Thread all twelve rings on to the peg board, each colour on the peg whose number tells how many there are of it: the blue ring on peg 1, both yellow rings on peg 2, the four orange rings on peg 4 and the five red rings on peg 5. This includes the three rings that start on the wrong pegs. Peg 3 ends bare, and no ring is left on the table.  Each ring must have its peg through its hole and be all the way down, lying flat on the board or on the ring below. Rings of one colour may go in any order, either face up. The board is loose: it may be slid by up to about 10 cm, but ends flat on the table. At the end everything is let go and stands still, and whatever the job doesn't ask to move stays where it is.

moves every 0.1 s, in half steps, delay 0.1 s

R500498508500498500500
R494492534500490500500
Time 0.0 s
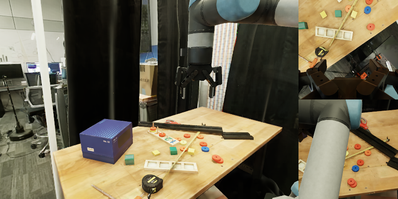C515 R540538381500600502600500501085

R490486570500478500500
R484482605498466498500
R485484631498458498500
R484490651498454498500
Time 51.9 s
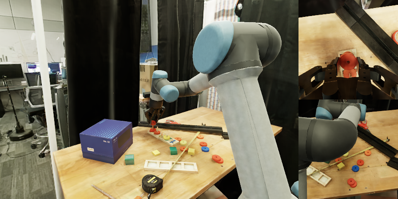C515 R504596475488597522587500548033

R496508504467500482490
R496510504467500480490
R496518502479500487490
R496524502490498493490
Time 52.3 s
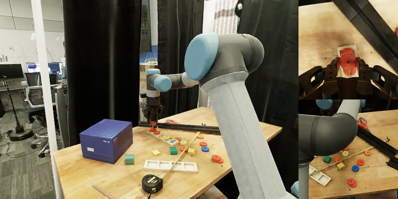C515 R504597476499600502587500549033

R498528500
R498528500
R498530500
R498532500
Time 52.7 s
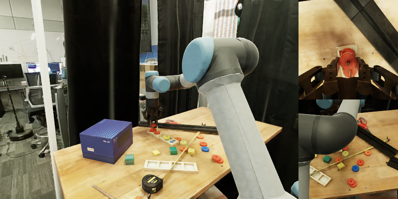C515 R504600476500600500587500549033

R498532498
R498524498
R498518498
R498514498
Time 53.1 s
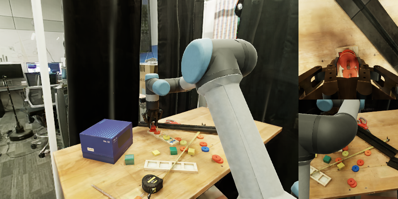C515 R504603476500600500587500549033

R498512498500500500518
R498512500500500500518
R498510500498500500518
R498506500498500500508
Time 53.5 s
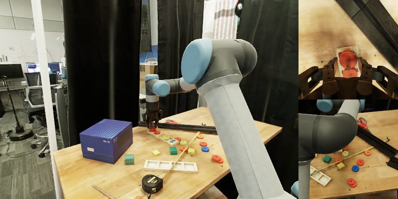C515 R504604476500600500587500549047

R498496500
R500486500
R500480500
R500474500
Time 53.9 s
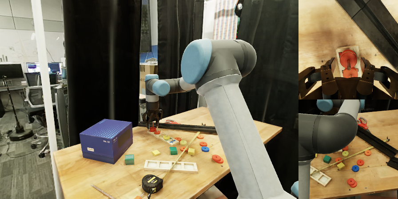C515 R504604476500600499587500549051

R498470502
R498466502
R498464502
R500462502
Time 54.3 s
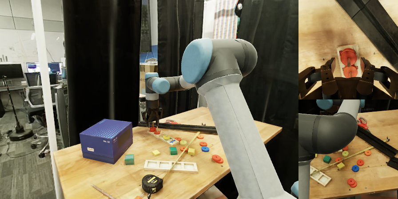C515 R504601476500600499587500549051

R500468502
R498476502
R498482502
R498484502
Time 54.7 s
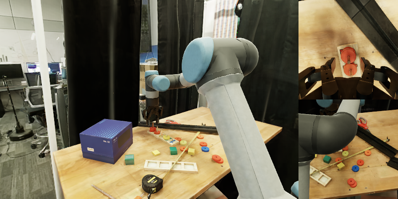C515 R504599475500600499587500549051

R500484502
R500488502
R500492502
hold
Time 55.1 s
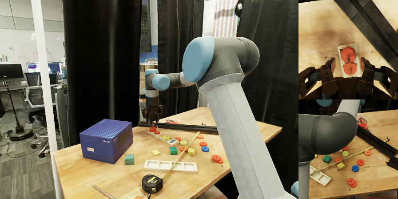C515 R504597476500600499587500549051

hold
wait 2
R510500495500498500500
R537502480500492500500
R572506458500484500500
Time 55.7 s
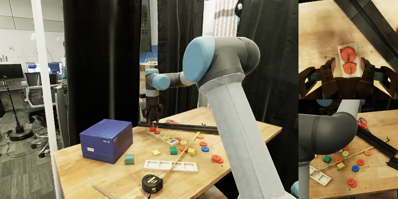C515 R505597475500600500587500550051

R606512434500476500500
R623518412500470500500
R628524395500468500500
R620528386500468500500
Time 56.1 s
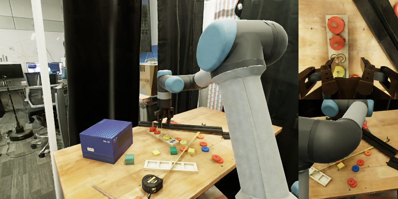C515 R523599463500600500578500563051

R606532389500472500500
R581530406500478500500
R551522437500486500500
R522512469500494500500
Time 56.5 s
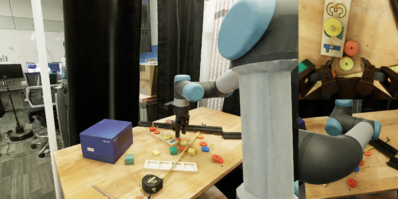C515 R541603444500600500567500575051

R506506492
R502504498
R502504498
R500504498
R500506498
R500504498
R500504498
R500504498
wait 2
R500514500
R500526500
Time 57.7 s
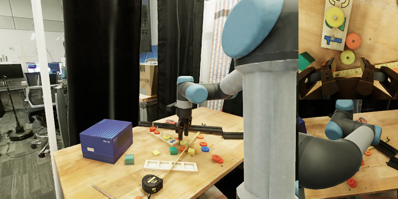C515 R543604442500600500565500576051

R500532500
R500530498
R500528498
R500520498
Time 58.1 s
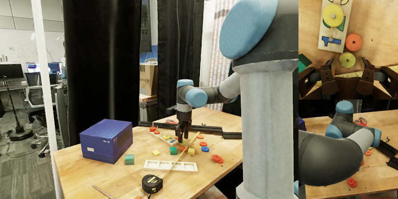C515 R543609442500600500565500576051

R500512500
R500508500
R500508500
R500508498
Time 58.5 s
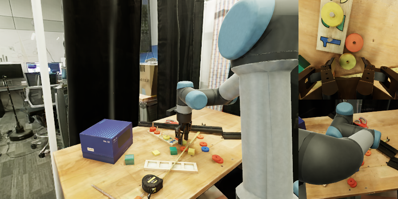C515 R543610442500600500565500576051

R500506498
R500506500
R500504500498500500466
R500502500500500500466
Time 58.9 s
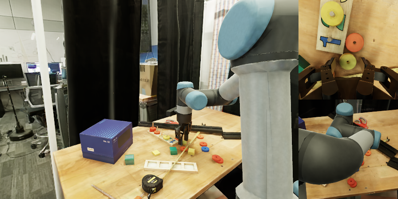C515 R543611442500600500565500576049

R500498500500500500469
R500496502500500500484
R500484500500500500484
R500474500500500500484
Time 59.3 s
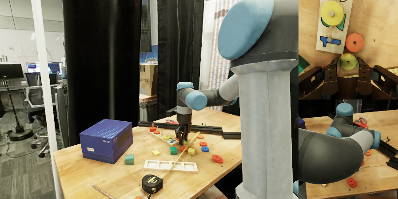C515 R543611442500600500565500576033

R500458500
R500446502
R500456504
R500474504
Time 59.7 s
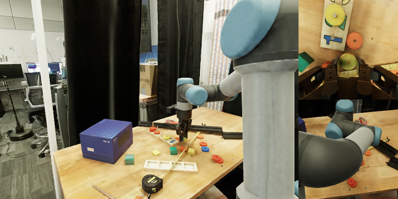C515 R543605441500600499565501576033

R500488502
R500488502
R500488502
R500492502
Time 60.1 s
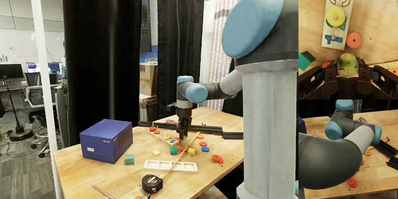C515 R543604441500600499565500576033

R500496502
hold
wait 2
R488500507504500504490
R459498524513502515490
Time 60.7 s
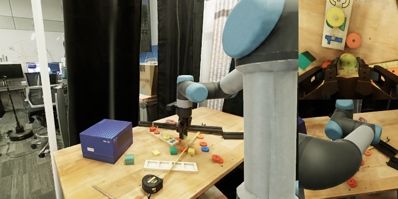C515 R543603442500600500565500576033

R422494540527502527490
R399492545532500538490
R402490537530498536490
R431494522519498527490
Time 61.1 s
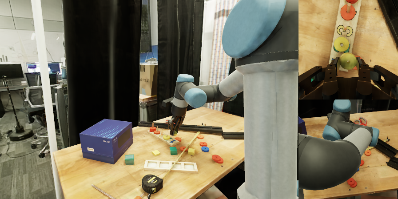C515 R529600449482597517566499575033

R466504506507500512490
R490514497
R500516496
R500516496
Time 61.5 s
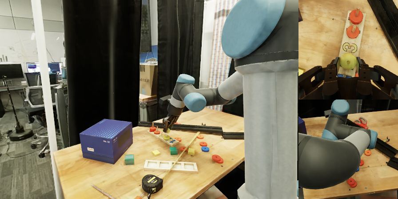C515 R523598452474593524566499575033

R500516496
R500512496
R500506498
hold
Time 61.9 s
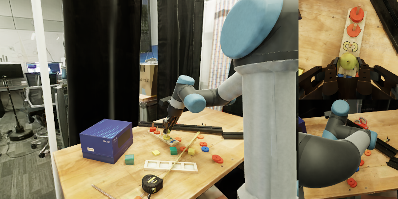C515 R523599451474594523566500575033

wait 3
R500508500
R500514500
R500518498
R500510498
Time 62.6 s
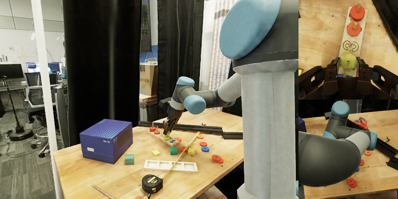C515 R523601451474594523566500575033

R500506498
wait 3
R500502500
R500504500
R500504500
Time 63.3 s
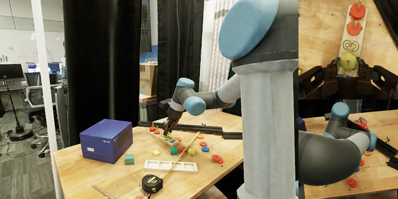C515 R523602451474594523566500575033

R500504500
hold
R498504500
R498504500
R498506500498500498490
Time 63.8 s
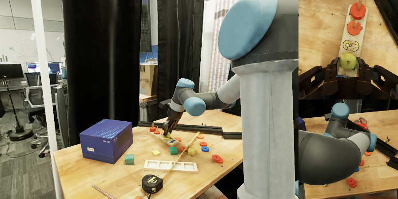C515 R523603451474594523566500575033

R500504500
R500504502491500489490
R498502504485500483490
R498502504479500475490
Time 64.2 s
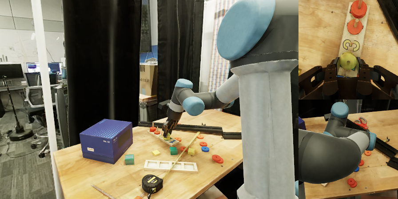C515 R523604451478596519566500575033

R498500504477500473490
R498500506476500471490
R498502506476500471490
R498502504485500481490
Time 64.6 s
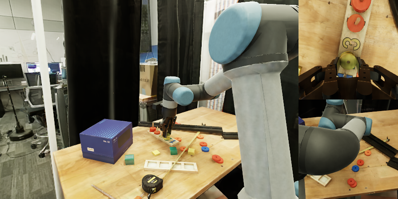C515 R522605451495600504566500575033

R500502502494500492490
R500500502502500500518
R500498502502500500518
R500496500500500500518
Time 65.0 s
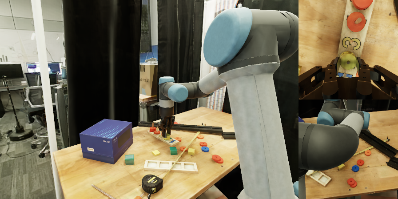C515 R522605452500600500566500576038

R500496500500500500508
R500488502
R500480502
R500474500
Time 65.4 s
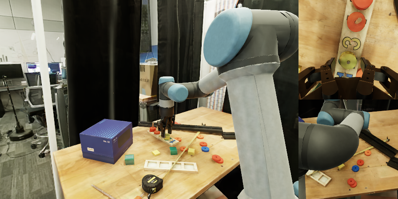C515 R522605451500600500566500576051

R500476502
R500482502
R500486502
R500488502
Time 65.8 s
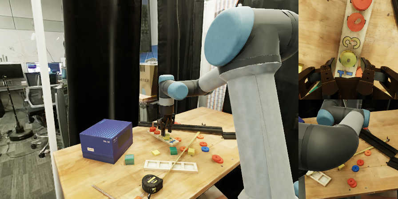C515 R522603451501600499566500576051

R500488502
R500488502
R500492500
R500496500
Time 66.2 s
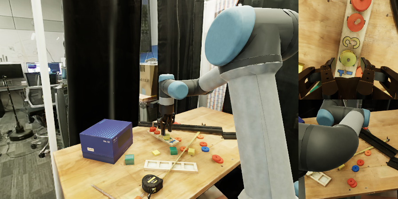C515 R522602451500600500566500576051

hold
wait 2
R524498493500504500500
R584496472500516500500
R653496440500530500500
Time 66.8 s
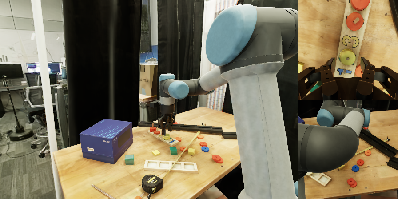C515 R525602451500600500567500574051

R697504404500542500500
R695514382500544500500
R659522382500540500500
R599520413500528500500
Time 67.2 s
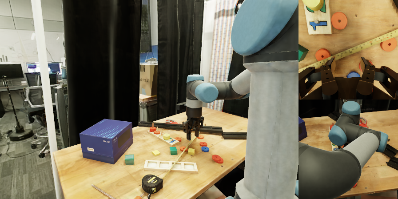C515 R557603434500600500583500556051

R544512458500514500500
R511504489
hold
hold
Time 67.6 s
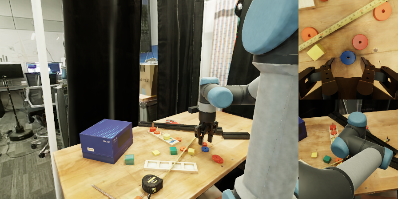C515 R566604426500600500587500548051

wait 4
R500514500
R500526500
R500534500
R500534498
R500532498
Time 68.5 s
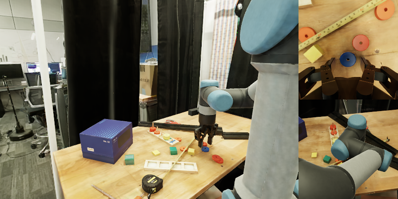C515 R566608426500600501588499548051

R500522498
R500514500
R500510500
R500510500
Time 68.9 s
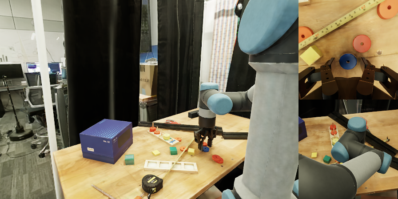C515 R566610426500600501588499548051

R500508498
R500508498
R500506498498500500466
R500502500498500500466
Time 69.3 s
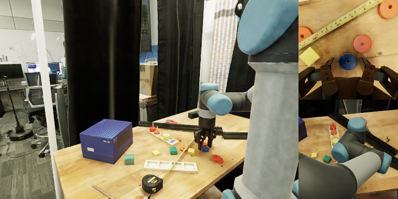C515 R566611426500600500588500548050

R500500500500500500469
R500498500500500500483
R500488500500500500484
R500478500500500500484
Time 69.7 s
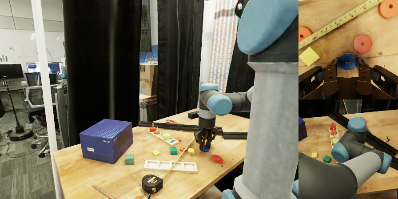C515 R566611426500600500588500548033

R500454502
R500438502
R500450504
R500474504
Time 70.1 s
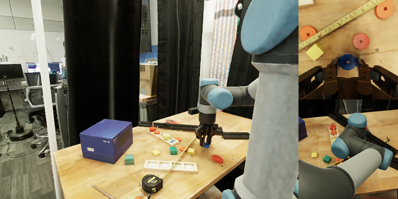C515 R566604425500600499588500548033

R500492504
R500492504
R500492504
R500494502
R500496500
